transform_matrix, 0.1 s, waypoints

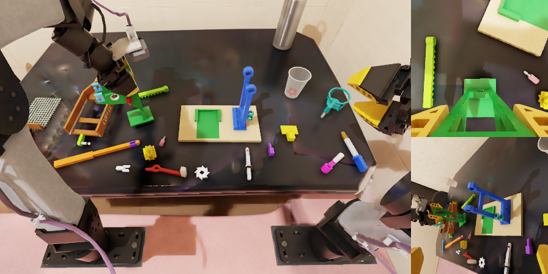R 224 -286 247, 72 60 -33, 13 -59 -79, 92. L 367 197 154, 19 -45 -87, -92 -39 0, 48. Camera -81 11 547, 57 -1 -82, -1 -100 0
right matrix: 0.677 0.127 0.725 0.224 -0.533 -0.594 0.603 -0.286 0.507 -0.795 -0.334 0.247; gripper: 0.092
left matrix: 0.338 -0.922 0.189 0.367 -0.803 -0.388 -0.452 0.197 0.490 0.001 -0.872 0.154; gripper: 0.048

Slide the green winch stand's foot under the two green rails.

right matrix: 0.678 0.125 0.724 0.223 -0.529 -0.600 0.600 -0.286 0.509 -0.790 -0.341 0.247; gripper: 0.093
left matrix: 0.331 -0.925 0.187 0.367 -0.808 -0.380 -0.451 0.196 0.488 -0.002 -0.873 0.170; gripper: 0.004
